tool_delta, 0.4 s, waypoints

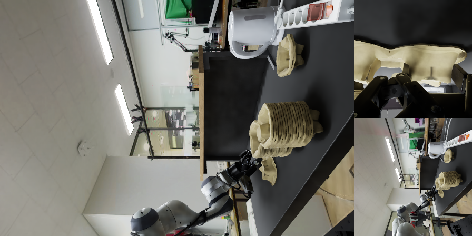R 1013 268 42, -49 61 -62, 79 0 -61, 63. Camera 298, 99 -11 -13, 11 99 0

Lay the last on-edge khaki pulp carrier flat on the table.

R500501501500500500460
